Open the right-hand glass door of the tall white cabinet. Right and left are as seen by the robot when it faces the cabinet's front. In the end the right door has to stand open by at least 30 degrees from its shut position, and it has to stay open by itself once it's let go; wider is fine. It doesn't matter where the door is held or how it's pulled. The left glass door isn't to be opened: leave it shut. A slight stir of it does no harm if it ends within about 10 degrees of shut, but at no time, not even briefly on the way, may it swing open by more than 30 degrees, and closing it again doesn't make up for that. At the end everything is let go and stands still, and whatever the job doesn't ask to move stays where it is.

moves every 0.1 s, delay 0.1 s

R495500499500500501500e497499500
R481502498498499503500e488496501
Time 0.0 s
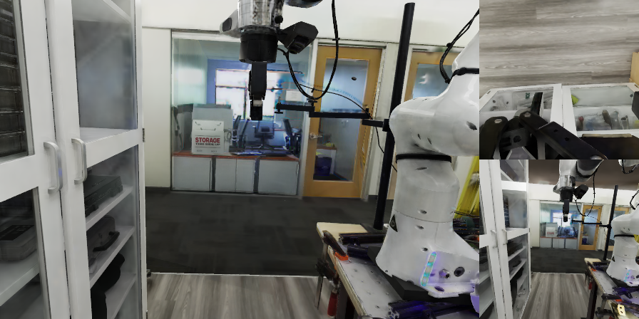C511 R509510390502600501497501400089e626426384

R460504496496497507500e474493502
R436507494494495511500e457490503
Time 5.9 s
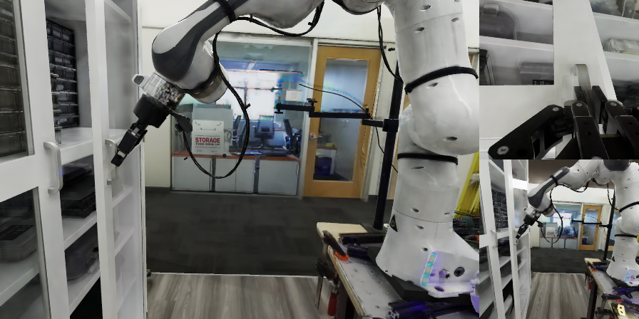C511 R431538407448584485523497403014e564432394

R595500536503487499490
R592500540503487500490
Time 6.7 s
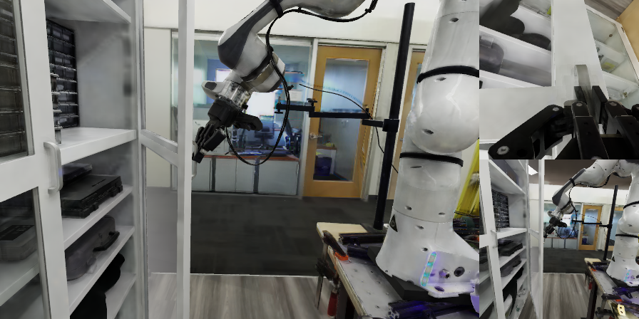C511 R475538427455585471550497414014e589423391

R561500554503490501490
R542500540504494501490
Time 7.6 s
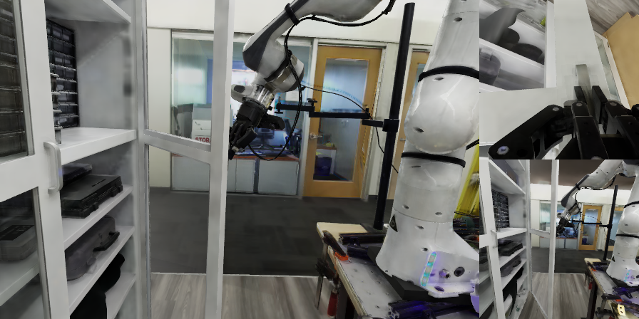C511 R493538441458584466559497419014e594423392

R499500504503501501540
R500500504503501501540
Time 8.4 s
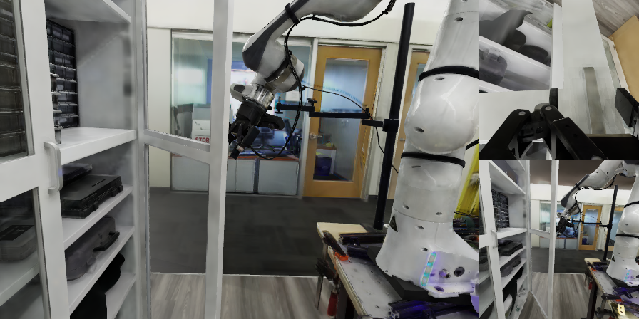C511 R493538443457585470558500419066e595423392

R537484510
R536484507
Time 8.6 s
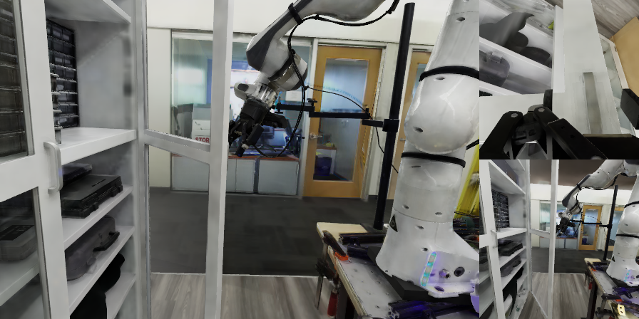C511 R496537446457585470558501418071e597423391

R526488501
R518492496
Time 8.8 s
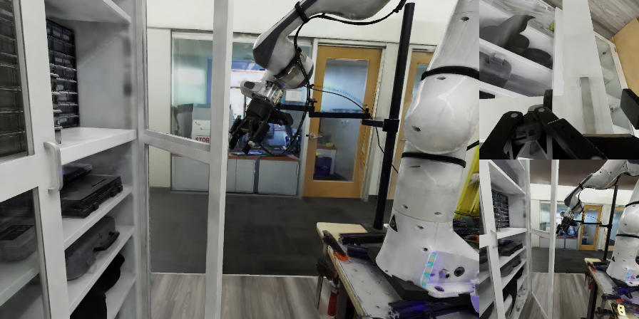C511 R500535448456585471557501418071e599422390

R512496493
R510498493498498499500
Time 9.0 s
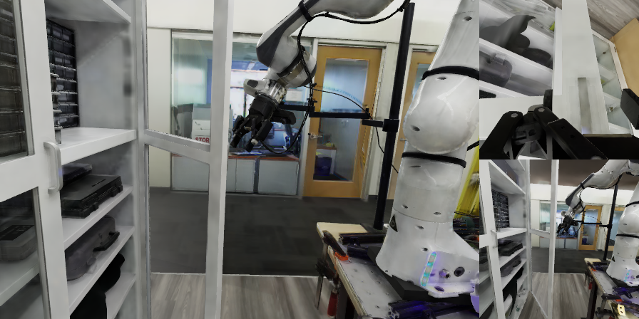C511 R502534449456585471557501418071e600422389

R509498494
R508498494
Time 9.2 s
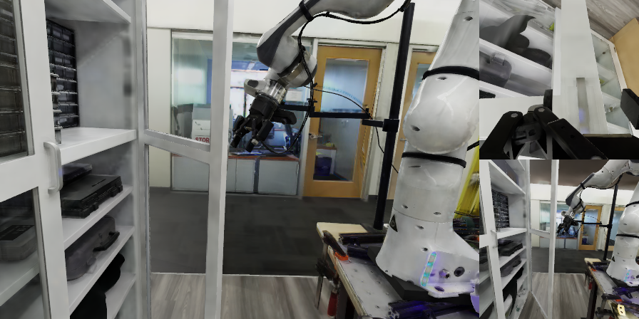C511 R502534448456585471557501418071e601422389

R507497496
R505497498
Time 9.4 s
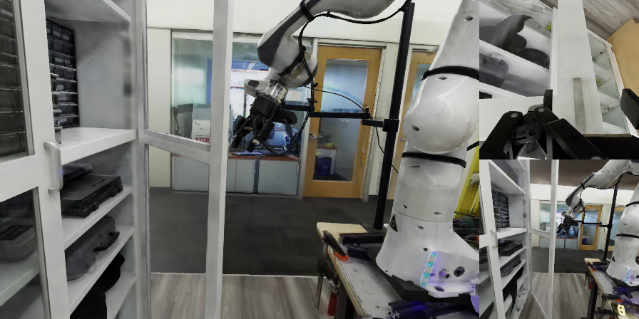C511 R503534447457585469558500419071e601422389

R503498499
hold
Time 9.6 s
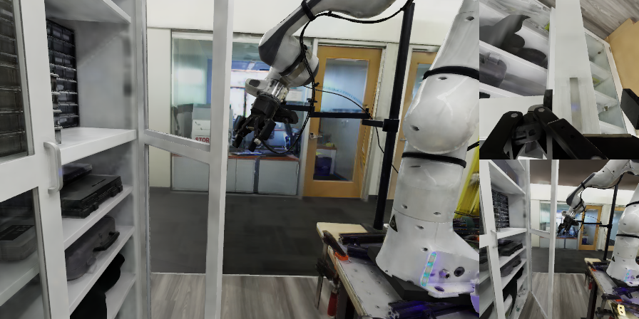C511 R504533447457585469559500419071e602422388

hold
hold
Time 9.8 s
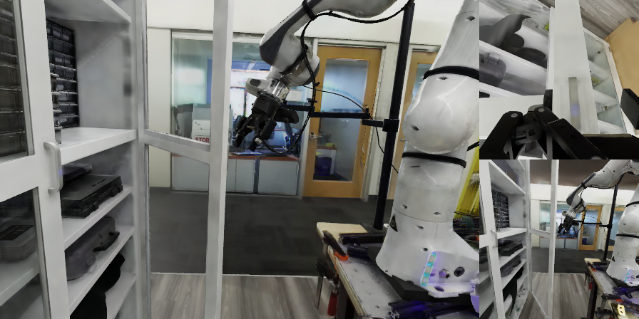C511 R504533447457585469559500419071e602422388

hold
hold
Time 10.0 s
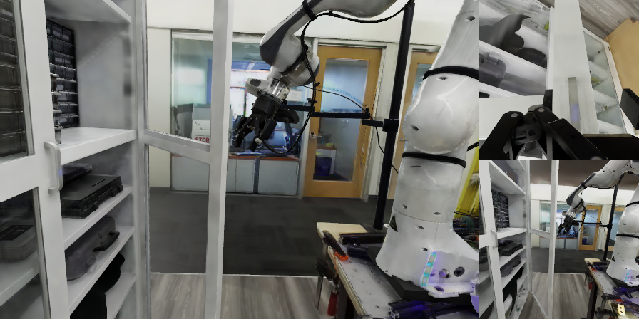C511 R504533447457585469559500419071e602422388

hold
hold
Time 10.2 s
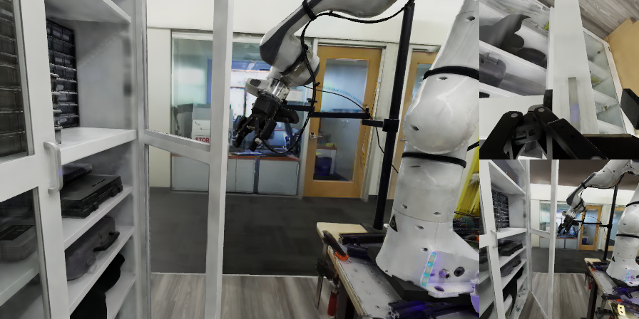C511 R504533447457585469559500419071e602422388

hold
hold
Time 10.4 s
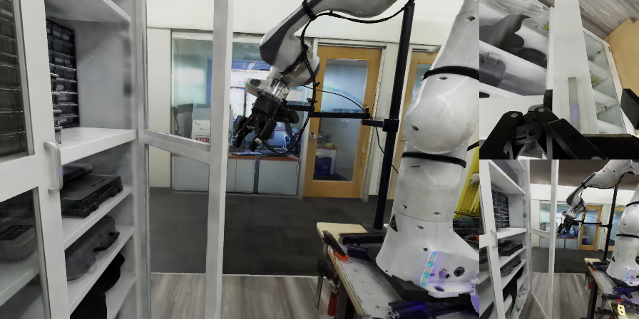C511 R504533447457585469559500419071e602422388

hold
hold
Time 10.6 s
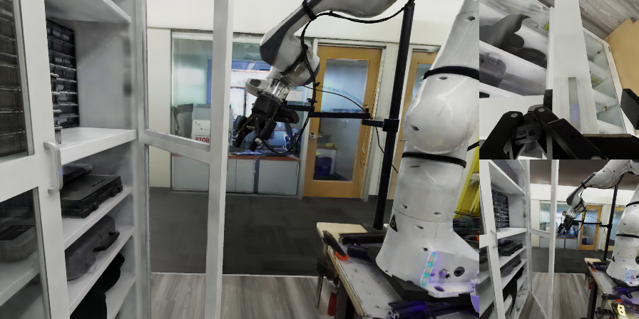C511 R504533447457585469559500419071e602422388

hold
hold
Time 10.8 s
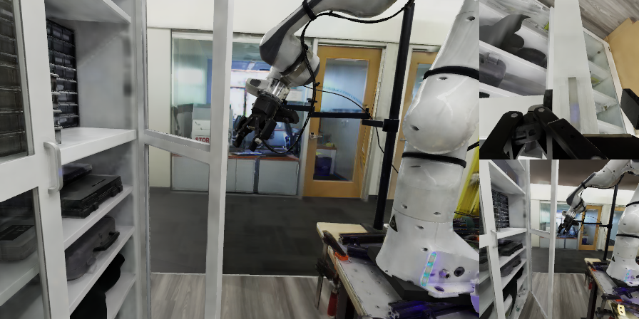C511 R504533447457585469559500419071e602422388

hold
hold
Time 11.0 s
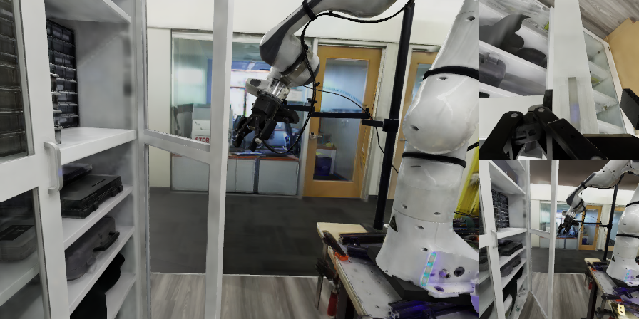C511 R504533447457585469559500419071e602422388

done
